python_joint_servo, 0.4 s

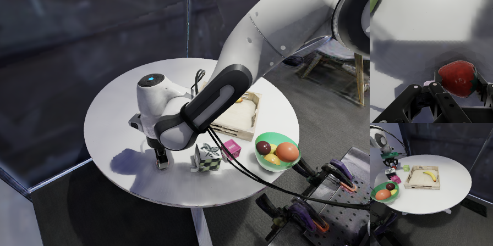R joints 10 54 19 -92 -22 142 -30, 600 304 15, -3 2 -100, -94 34 3, 46. Camera 220 492 630, 56 -44 -71, -61 -79 0
arm.servo_j([0.168, 0.946, 0.324, -1.605, -0.383, 2.478, -0.530])
arm.gripper.move(0.046)

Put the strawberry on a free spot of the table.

arm.servo_j([0.181, 0.952, 0.312, -1.575, -0.402, 2.470, -0.541])
arm.gripper.move(0.006)
